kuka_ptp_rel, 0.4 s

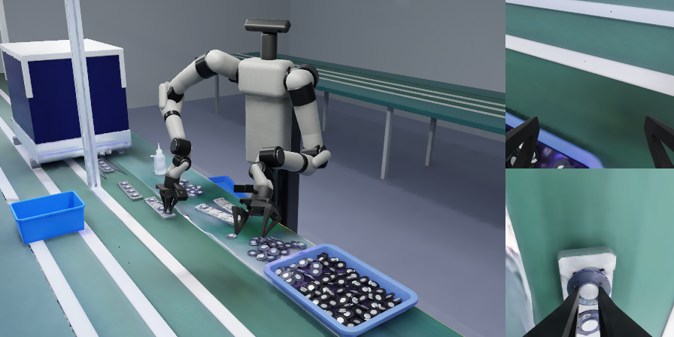R joints -21 62 -63 -117 8 60 -11, 351 -251 30, 17 -10 -98, 89 -41 20, 16. L joints 3 17 3 -120 3 66 -3, 590 282 185, 73 13 -67, -2 -98 -20, 89. Torso joints 680. Base. Camera 1628 960 825, -79 -51 -34, -54 84 0

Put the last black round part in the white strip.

R: PTP_REL {A1 0.54, A2 0.23, A3 0.16, A4 -0.41, A5 0.10, A6 0.34, A7 1.66}
R: GRIP(4.6)
